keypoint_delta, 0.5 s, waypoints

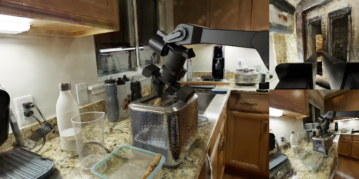R 88 153 617, -23 84 48, 70 49 -52, 10. Camera 355, -1 19 98, 100 6 0

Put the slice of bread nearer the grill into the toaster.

R499500500493495506508506495
